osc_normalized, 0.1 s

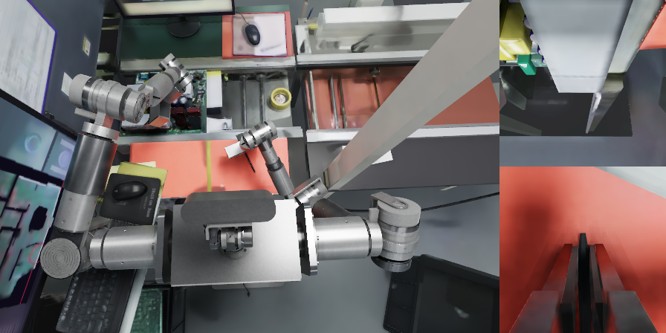R 396 -17 126, 27 7 -96, 37 -93 3, 5. L 523 362 220, 1 68 -74, -100 0 -1, 79. Camera -28 -38 1248, 29 0 -96, -4 -100 -1

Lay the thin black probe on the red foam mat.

[0.002, -0.004, 0.000, 0.000, -0.005, 0.000, -0.15, 0.000, 0.000, 0.000, 0.000, 0.000, 0.000, -1.00]
